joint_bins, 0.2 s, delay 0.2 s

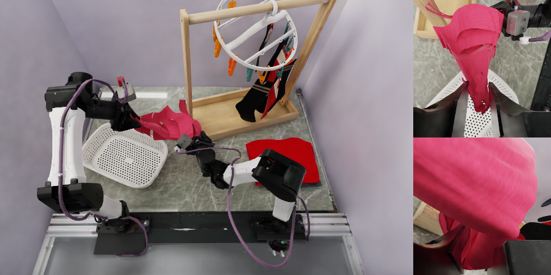R joints 60 104 43 56 41 -46, 330 9 157, 94 33 -8, 27 -60 76, 18. L joints 8 84 103 -90 56 66, 267 218 338, 29 -80 -53, -94 -35 1, 28. Camera -176 5 957, 52 -2 -85, 0 -100 2

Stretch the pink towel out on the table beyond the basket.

127 128 126 131 127 127 33 128 128 128 128 128 128 0
